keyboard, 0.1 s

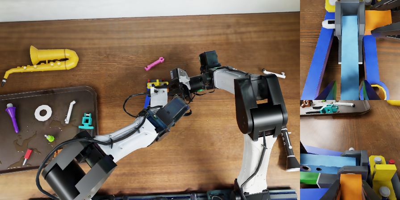R 60 839 357, -93 35 -8, -7 3 100, 22. L 29 833 281, 0 83 55, 100 -3 6, 28. Camera 890, 0 93 36, 100 0 0

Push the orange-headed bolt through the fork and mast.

R> x13 L> x1
